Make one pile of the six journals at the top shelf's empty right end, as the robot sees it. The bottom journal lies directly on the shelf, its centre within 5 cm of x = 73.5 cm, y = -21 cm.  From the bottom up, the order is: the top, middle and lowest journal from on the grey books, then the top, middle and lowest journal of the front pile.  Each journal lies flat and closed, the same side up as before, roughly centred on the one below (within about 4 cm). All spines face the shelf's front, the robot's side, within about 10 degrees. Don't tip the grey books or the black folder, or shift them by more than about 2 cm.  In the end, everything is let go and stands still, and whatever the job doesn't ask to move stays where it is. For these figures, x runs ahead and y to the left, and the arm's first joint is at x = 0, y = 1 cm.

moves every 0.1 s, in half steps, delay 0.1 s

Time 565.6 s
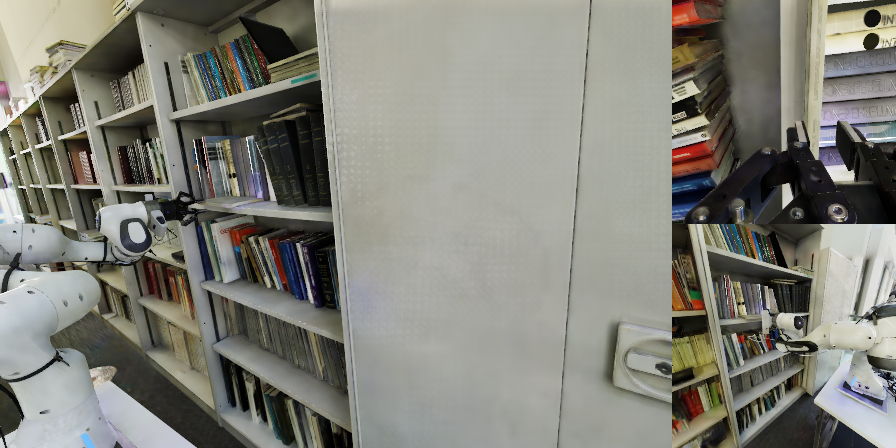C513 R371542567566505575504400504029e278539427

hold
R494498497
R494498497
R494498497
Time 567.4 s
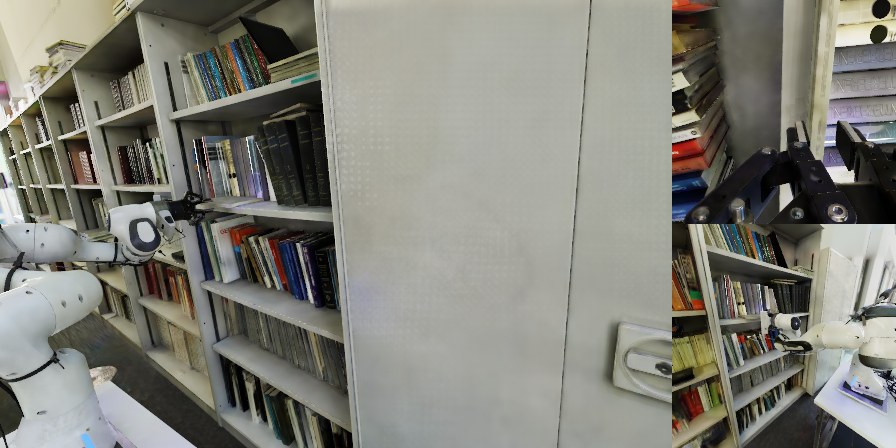C513 R377542571567504575501400504029e281539433

R513502538
R507502531
R502504525
R499504520
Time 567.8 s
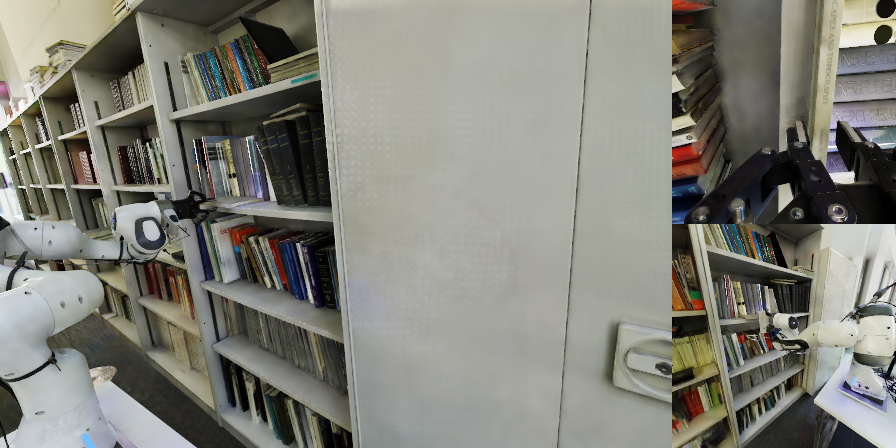C513 R379542573567504575501400504029e283539436

R499506518500498502471
R499504518500498502471
R502504514500498502474
R504502511500498502483
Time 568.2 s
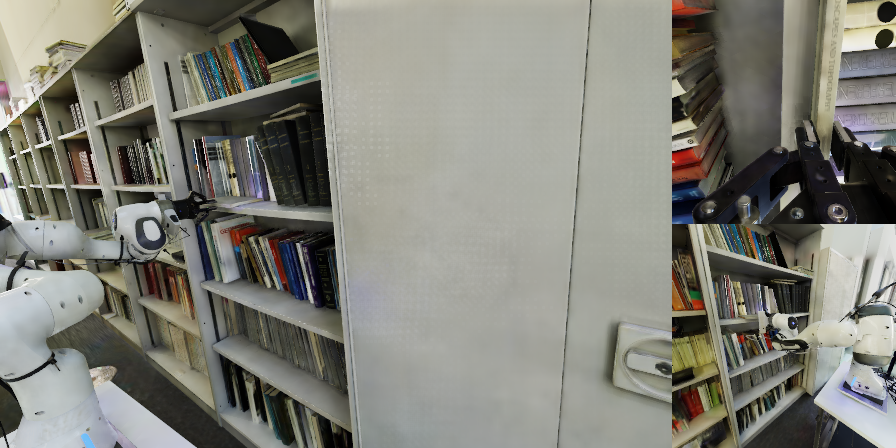C513 R378542574566504575502400504014e283539436

R505504509500500502486
R505504509498500502486
R505504509498500502486
R505504509
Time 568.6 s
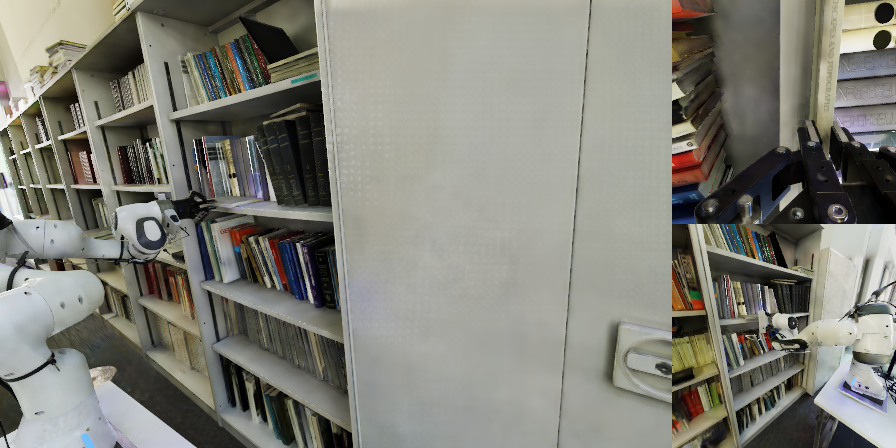C513 R378542574566504575502400503014e283538436

R505504509
R505504509
R505504509
R493498493500500498490
R481490479503500494490
R473472451505500495490
R465452424505500495490
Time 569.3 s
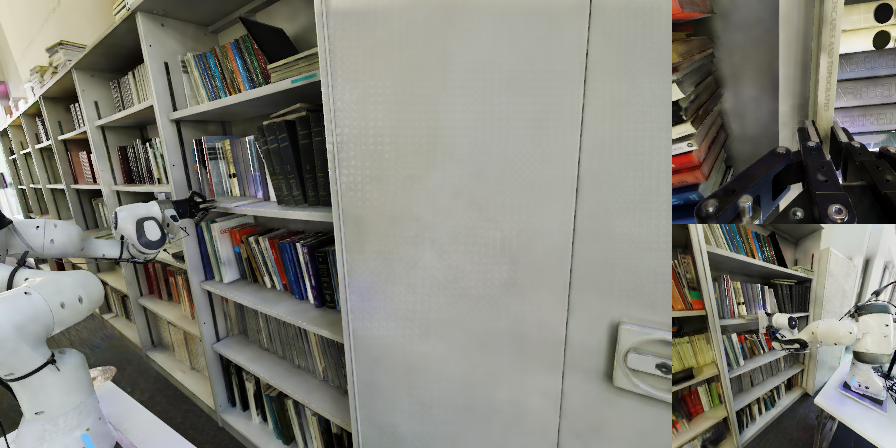C513 R377541574565503576502400502013e282537434

R468428388503500494490
R476408363
R500396348
R512422380
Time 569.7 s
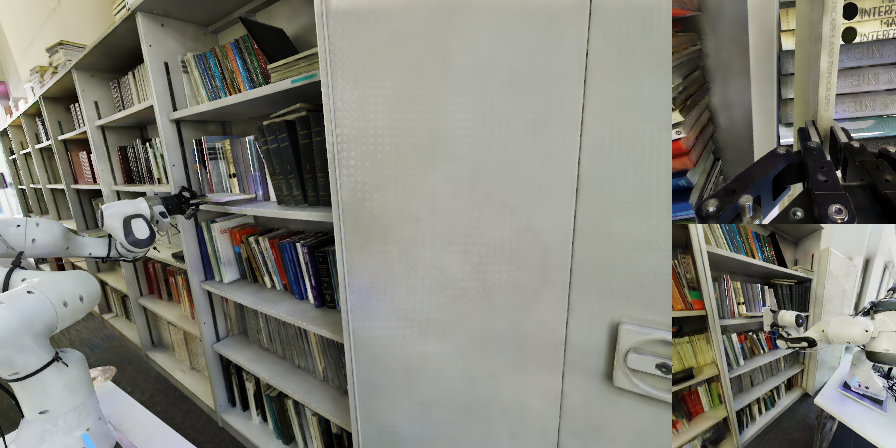C513 R373531561565500576500400500013e280532424

R529428383500500500490
R542428383
R549412372501498496490
R551404362
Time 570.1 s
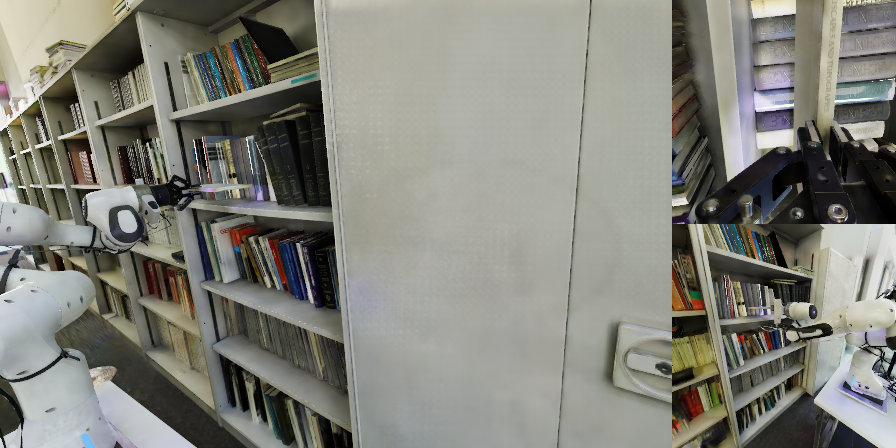C513 R378520546565500576500400500013e282520410

R549408358500494498490
R547412359500492500490
R547416363500492500490
R550418368500494500490e564450352
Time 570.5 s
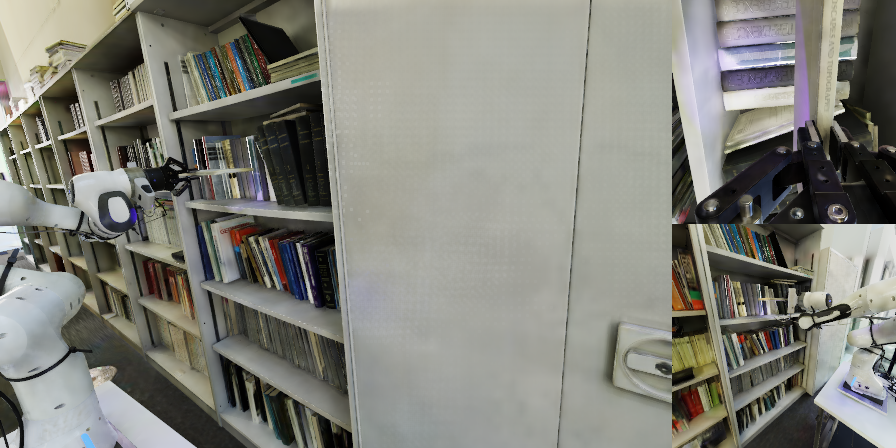C513 R386506528564499577499400500013e290507393

R552416370e560470355
R560412371
R565410374502496498490
R561420390
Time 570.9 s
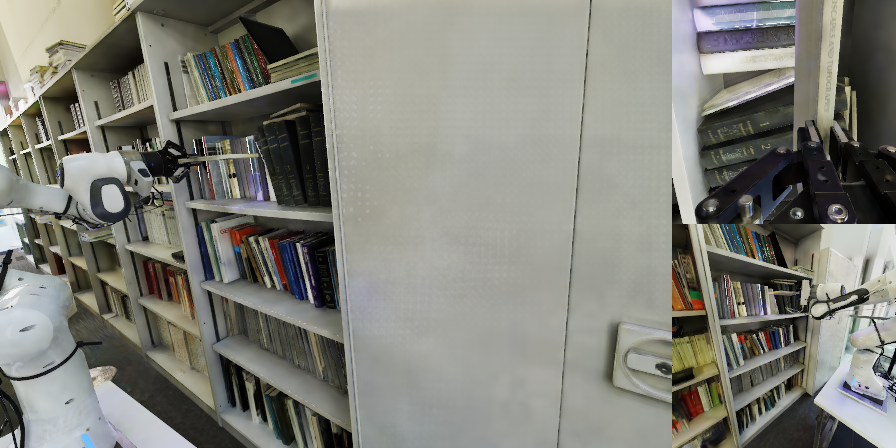C513 R397494511563499577499400499013e300500377

R555430403
R549438414
R528452435
R528452435
